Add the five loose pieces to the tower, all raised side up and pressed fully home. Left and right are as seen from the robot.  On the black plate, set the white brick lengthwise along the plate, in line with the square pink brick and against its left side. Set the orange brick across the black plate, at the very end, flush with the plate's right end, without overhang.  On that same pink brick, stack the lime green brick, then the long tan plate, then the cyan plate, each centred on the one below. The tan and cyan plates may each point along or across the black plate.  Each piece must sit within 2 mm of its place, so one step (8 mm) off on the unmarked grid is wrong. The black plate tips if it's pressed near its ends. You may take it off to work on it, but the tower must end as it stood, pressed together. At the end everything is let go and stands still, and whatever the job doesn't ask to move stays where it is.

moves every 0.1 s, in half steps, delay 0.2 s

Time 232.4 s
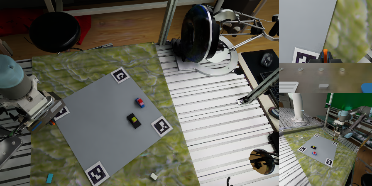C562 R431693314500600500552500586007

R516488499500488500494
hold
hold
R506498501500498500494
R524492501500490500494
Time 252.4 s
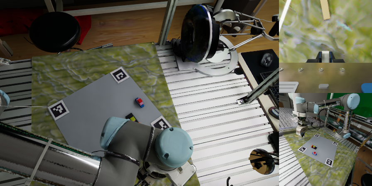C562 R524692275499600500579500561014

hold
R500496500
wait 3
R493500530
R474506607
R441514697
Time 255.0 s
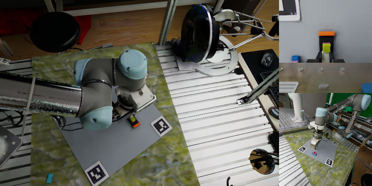C562 R504700324500600500581500559015

R502502496
R504502495
R504502495
R504500495
R502502496
R502504499
R500504500
R497506499
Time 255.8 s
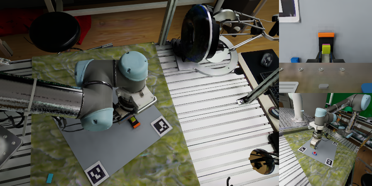C562 R505701324500600500581500559015

R497504499
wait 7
R496502498
R494502499
R493502497
R491502496
R491502496
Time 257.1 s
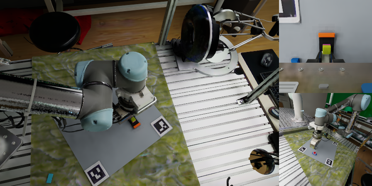C562 R505701324501600500581500559015

R491502496
R492502495
R491504496
R492504498
R496504500
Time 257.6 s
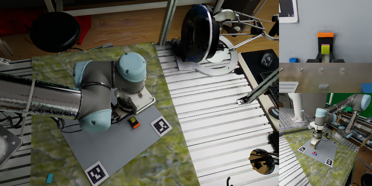C562 R504702323500600500581500559015

R496504500
R496504500
R496504500
R496504500
R496504500
R496504500
R496504500
R496504500
R497502499501500502514
R500498500501500502511
R500496500501500502508
R500492500
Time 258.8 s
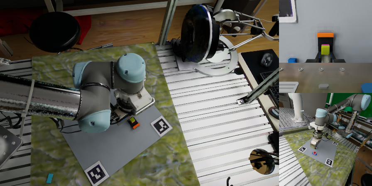C562 R504702323500600500581500559024

R500474500
R500456500
R515440476500482500509
R526442452500466500509
R525462458502472499505
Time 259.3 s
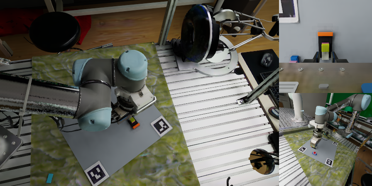C562 R504696322499600500579501561029

R510484482502488499500
hold
hold
hold
hold
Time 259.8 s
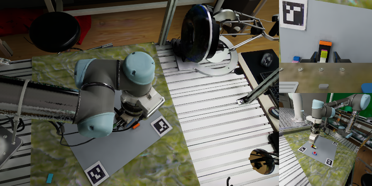C562 R507691317499600500571500571033

hold
R513500487
R548502448500496500500
R594506390500492500500
R625514335500488500500
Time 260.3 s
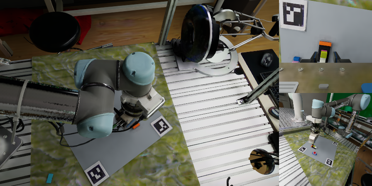C562 R510691314500600501570500571033

R634524293498486501500
R623530272498484501500
R600534274500484500500
R571532307500488500500
R541526372500492500500
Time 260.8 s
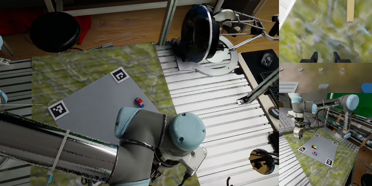C562 R538695269500600500562500578033

R516514443
R503506486
hold
hold
hold
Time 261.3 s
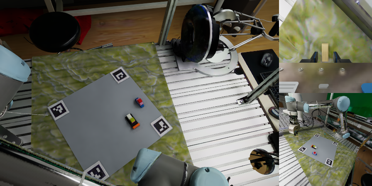C562 R543698253500600500559500581033

R500514500
R500534500
R500542500
R500528500
R498510501
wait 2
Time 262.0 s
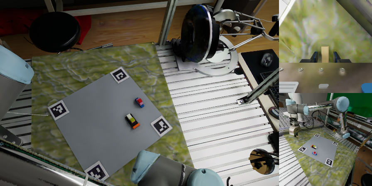C562 R543703252500600500559500581033

hold
R500500500
hold
R500500500500500500467
R500500500500500500467
R500500500500500500482
R500500500500500500486
R500500500500500500486
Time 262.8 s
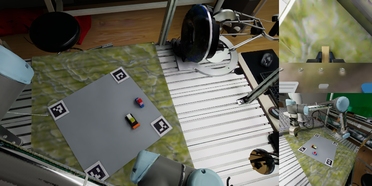C562 R543704252500600500559500581015

R500500500500500500486
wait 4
R500484500
R500470500
R484444534500484500490
R467428566500466500490
R469446560500470500490
R487478527500486500490
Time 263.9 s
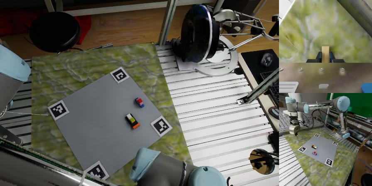C562 R540696257500600500552500586015

hold
hold
R499500513500496500490
R488500541500482500490
R476498582500462500490
R461498617500442500490
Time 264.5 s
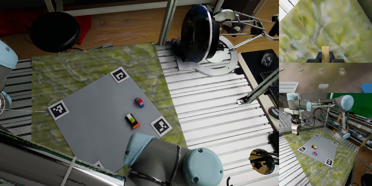C562 R537694263499600500544500590015

R447498643502428499490
R431502656502418499490
R420502658501414497490
R413504650499416498490
R413506634499422498490
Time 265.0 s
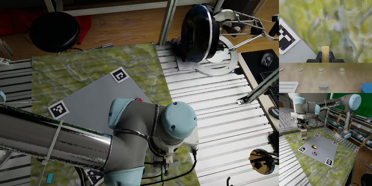C562 R524694294499600500489500599015

R419506611500432500490
R435506584500446500490
R458502553500466500490
R480500525500484500490
R494498506
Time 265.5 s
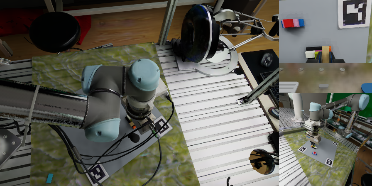C562 R508696318499600500442500582015

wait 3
R501500502
R500502500
R500504500
R500506500
R500506500
R500508500
R500510500
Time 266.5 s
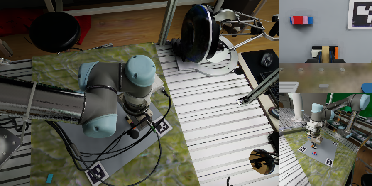C562 R507696318500600500441500581015

R498510501
R498506501
R498504501
R497504499
R497504499
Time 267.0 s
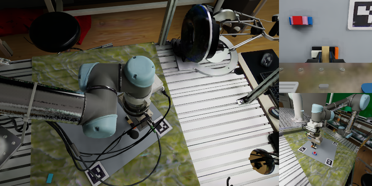C562 R507697318500600500441500581015

R497504499
R497504499
R497504499
R497504499
R497504502
R494502506
R494502506
R496502500
R497502495
R497502492
R497502495
R497502499
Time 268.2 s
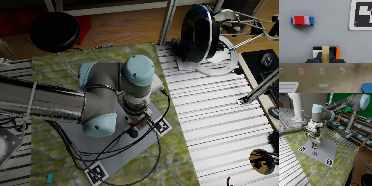C562 R506697319500600500441500580015

R497502502
R497502502
R497502499
R496502498
R497502495
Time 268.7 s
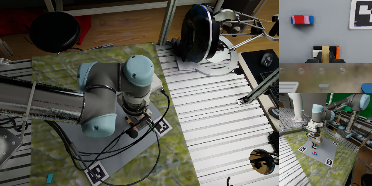C562 R506697319500600500441500581015

R498502494
R498504494
R498506497
R496506498
R497506499
R497506499
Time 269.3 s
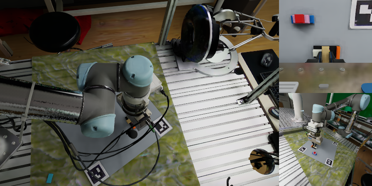C562 R506697319500600500441500580015

R496506498
R496506498
R496506498
R496506498
R496506498
R496506498
R497506499
R497502499
R500496500
R500492500
R503490501
R502494499
R502496499
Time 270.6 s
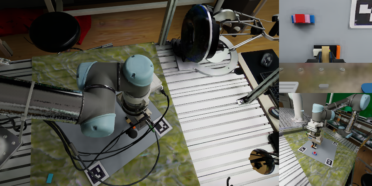C562 R506696319499600500441500581015

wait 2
R504500500
R504500500
R506502498
R506506498
R506506498
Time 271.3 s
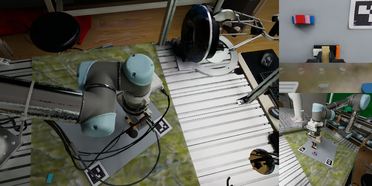C562 R506696319499600500441500581015

R506506498
R503506498
R502506499
R499508498
R499510498
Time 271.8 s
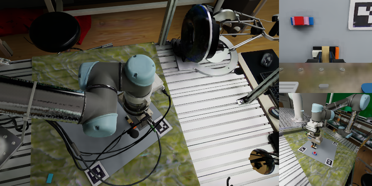C562 R507696319500600500441500581015

R499508498
R499506498
R499504498
R499504498
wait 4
R498502497
R497502495
R494502499
R494502502
R494502506
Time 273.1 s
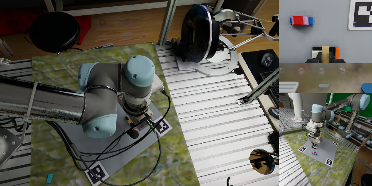C562 R507697319500600500441500581015

R497500502
R497500499
R498500497
R498500494
R498498494
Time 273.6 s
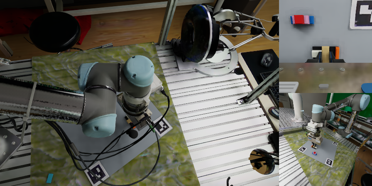C562 R506697319499600500441500581015

R498498497
R498498501
R498498504
R499498506
R499498506
R498500504
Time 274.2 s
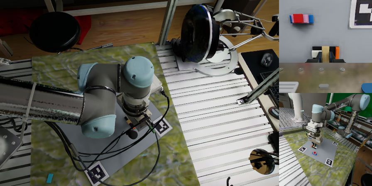C562 R506697319499600500441500581015

R497502502
R497502499
R497504499
R497504499
R497504499
R497504499
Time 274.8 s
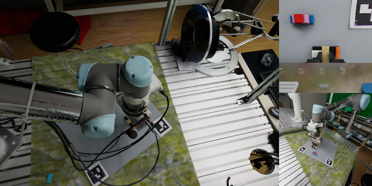C562 R506697319500600500441500581015

R497504499
R496502500
R496502500
R497502499
R497504499
R498502501500500500514
R500500500500500500511
R503496501500500500508
R503492501
R503484501
R500480500
R479462482500484500509
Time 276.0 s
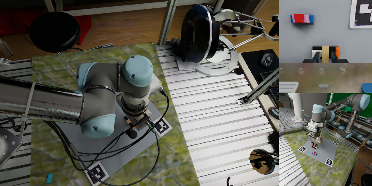C562 R506697319499600500441500581025

R457450466500466500509
R463462469500472500505
R486484485502488499500
hold
hold
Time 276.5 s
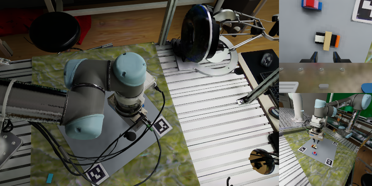C562 R500690315499600500430500571033

hold
R498496494
R491496482500498500500
R480494461500492500500
R467494441500488500500
R454492425500484500500
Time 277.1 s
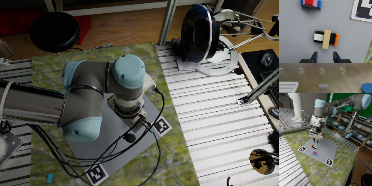C562 R499689312500600500428500570033

R443494415500480500500
R434494407500478500500
R423496402500476500500
R414500403499474498500
R405504407500472500500
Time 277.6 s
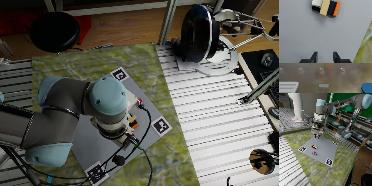C562 R486688292500600500418500558033

R399508413500470500500
R396512419500470500500
R394518430500470500500
R396520438500472500500
R399524450500474500500
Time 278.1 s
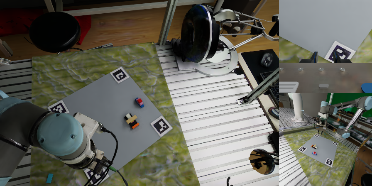C562 R462690273500600500407500537033

R406526460500474500500
R414528470500476500500
R424526475500478500500
R434524483500482500500
R449522487500484500500
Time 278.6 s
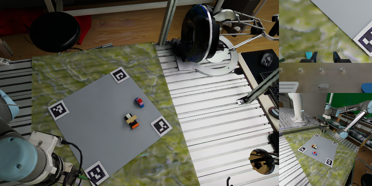C562 R441696264500600500402500518033

R462518493500488500500
R478512495500494500500
R492504498
hold
hold
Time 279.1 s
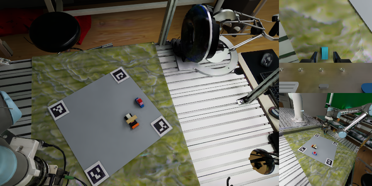C562 R434700262500600500400500510033

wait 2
R500508500
R498524501
R498530501
R498520501
R500506500
hold
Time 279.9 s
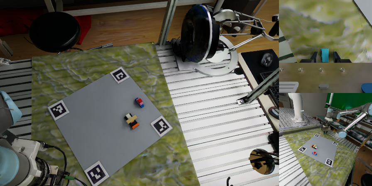C562 R434704262500600500400500510033

hold
hold
R500500500500500500467
R500500500500500500467
R500500500500500500482
R500500500500500500486
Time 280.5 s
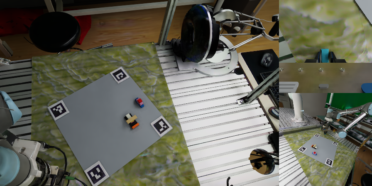C562 R434704262500600500400500510014

R500500500500500500486
R500500500500500500486
R500484500
R500470500
R519454514500516500490
R539452527500534500490
R552450540500546500490
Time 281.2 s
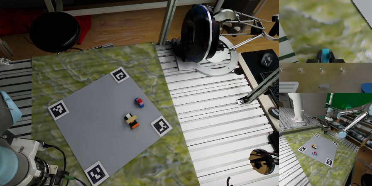C562 R434700263500600500401499512014

R553454542500546500490
R534470528499528498490
R515486512499512498490
hold
hold
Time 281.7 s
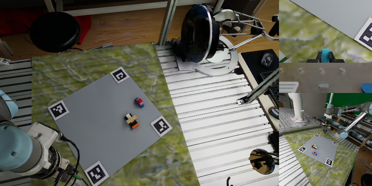C562 R443691269500600500408500538014

R506498501
R519494504500504500490
R539490509500508500490
R559484514500514500490
R577482524500518500490
R594482535500522500490
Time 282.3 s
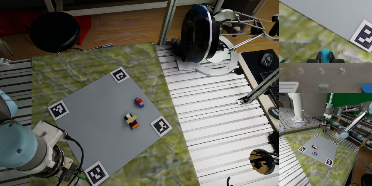C562 R448690271500600500410500543014

R606486546500524500490
R615490557500526500490
R621496570500526500490
R622502583500528500490
R618510595500528500490
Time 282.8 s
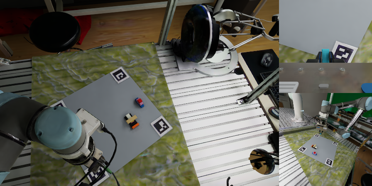C562 R472687282499600500420499560015

R612516604499526498490
R602520608499524498490
R590522607500522500490
R575524599500522500490
R560524587500518500490
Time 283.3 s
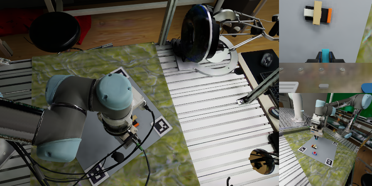C562 R497691305500600500434500575015

R544520569502512499490
R528512544502506499490
R511504521
R504500507
hold
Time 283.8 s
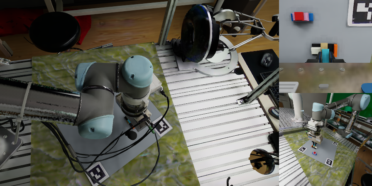C562 R506695318500600500441500581015

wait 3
R501500502
R499502503
R498504501
R498506501
R497508499
R497508499
R497508499
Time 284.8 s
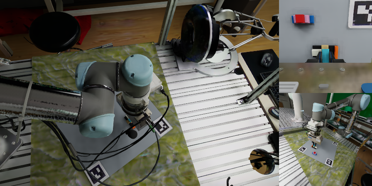C562 R506696318500600500441500581015

R497508499
R497506499
R497506499
R497504499
R496504498
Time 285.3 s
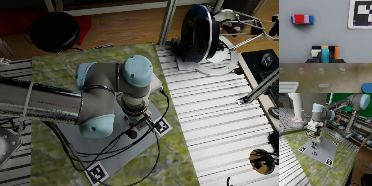C562 R506696319501600500441500581014

R496504498
R496504498
R497504499
R497504499
R494504502
R493502504
R493502504
R493502500
R493502497
R494502494
R493502497
R493502500
R494502502
R494502502
R493502500
R493502497
R492502495
R494502494
R494504494
R495506496
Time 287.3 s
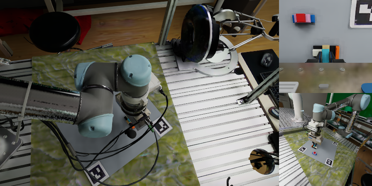C562 R505696319501600500441500580015

R494506499
R493508500
R494506499
R494506499
R493506497
R493506497
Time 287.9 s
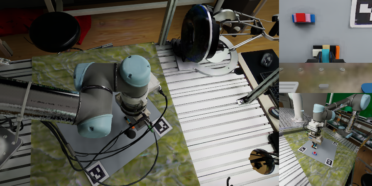C562 R505696319501600500441500581014

R494506499
R494506499
R494506499
R494506499
R497500499
R500496500
R500494500
R502490499
R499494498
R499496498
hold
